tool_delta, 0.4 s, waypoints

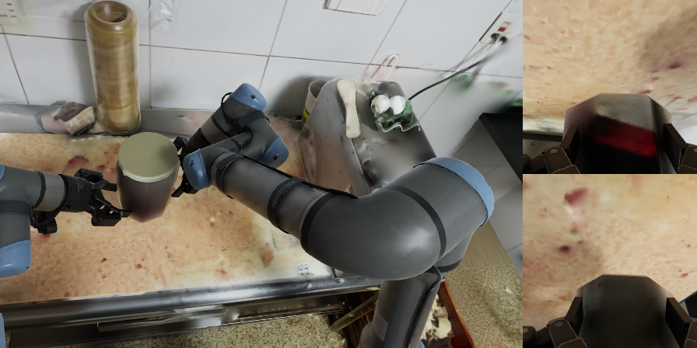R -49 823 533, -51 81 -30, 49 -1 -87, 73. L -151 828 470, 64 67 37, -51 1 86, 73. Camera 969, 18 80 58, 97 -22 0

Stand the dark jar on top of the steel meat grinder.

R501521459502499502499 L454486501502500503499
